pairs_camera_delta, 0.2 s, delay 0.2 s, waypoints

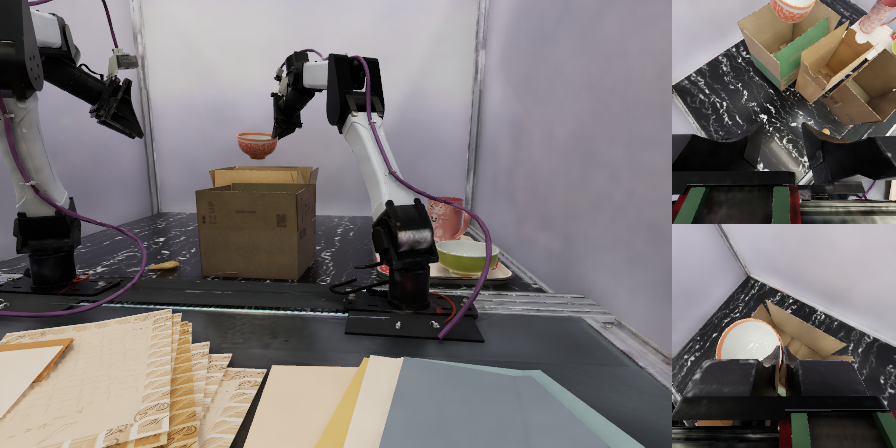R -175 -258 1078, -52 24 82, 85 5 53, 5. L -464 -215 858, 64 35 68, 68 14 -72, 60. Camera 250, 0 -98 -20

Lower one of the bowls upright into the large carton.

R: position x=-7 y=+31 z=+20 rotation rx=-0.6 ry=+0.1 rz=+1.3 grip=-5 | L: position x=-1 y=+1 z=+0 rotation rx=-0.5 ry=+0.6 rz=+0.2 grip=+1
